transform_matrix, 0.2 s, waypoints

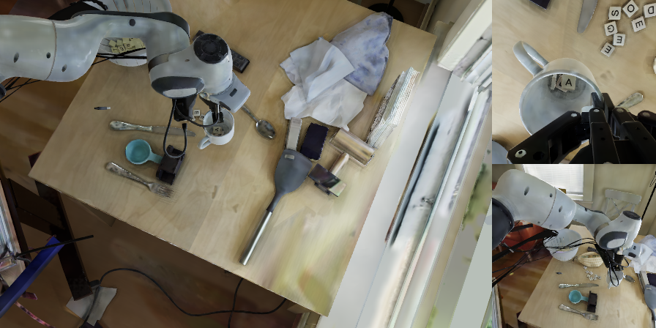R 714 -98 131, 1 2 -100, 24 97 3, 6. Camera 572 -611 1395, 12 26 -96, 92 -39 1
matrix: -0.970 0.243 0.006 0.714 0.243 0.970 0.024 -0.098 0.000 0.025 -1.000 0.131; gripper: 0.006

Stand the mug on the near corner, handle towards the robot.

matrix: -0.956 0.293 -0.004 0.667 0.293 0.956 0.000 -0.073 0.004 -0.001 -1.000 0.150; gripper: 0.000
